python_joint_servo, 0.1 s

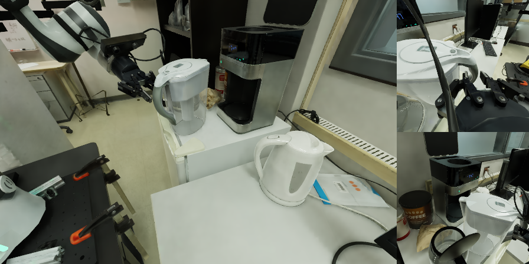R joints 29 11 15 -137 -61 100 -29, 422 113 190, 34 -83 -45, -92 -38 0, 40. Camera 294 -375 414, 41 68 -61, 85 -53 -2
arm.servo_j([0.502, 0.184, 0.258, -2.389, -1.060, 1.754, -0.499])
arm.gripper.move(0.040)

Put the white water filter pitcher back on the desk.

arm.servo_j([0.496, 0.170, 0.272, -2.407, -1.052, 1.757, -0.502])
arm.gripper.move(0.041)
